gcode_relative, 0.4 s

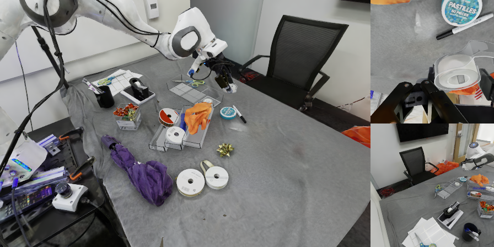R 819 -228 174, 32 -43 -85, 80 60 0, 59. Camera 269 -714 629, 39 62 -68, 82 -57 -6

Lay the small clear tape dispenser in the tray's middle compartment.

G91 G1 X3.7 Y46.3 Z-4.9 A-0.4 B0.4 C-1.5 S18.9
